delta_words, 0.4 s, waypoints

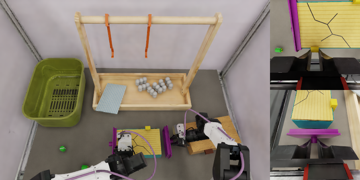R 195 979 267, -88 48 -5, -5 1 100, 22. L -37 949 178, 2 82 58, 100 -4 3, 26. Camera 1050, 1 86 50, 100 -1 0

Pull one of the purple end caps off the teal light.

R right 2 tipright 1 close 22 L right 4 down 2 near 2 tipnear 1 ccw 1 tipleft 2 close 26
